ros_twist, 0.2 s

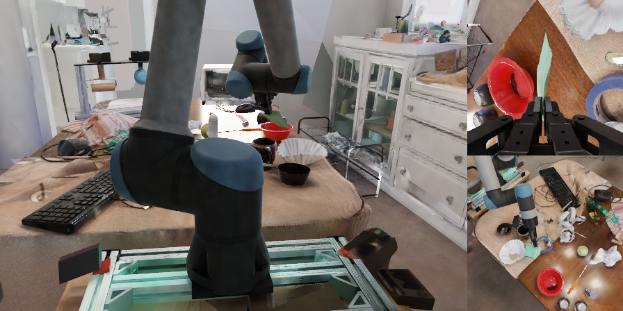R 648 -203 157, 50 -32 -80, -60 55 -59, 2. Camera -559 56 440, 93 -11 -34, -12 -99 0

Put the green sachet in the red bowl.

twist: {linear: {x: 0.238, y: -0.045, z: -0.062}, angular: {x: -0.10, y: -0.32, z: -0.07}}
gripper: {position: 0.000}
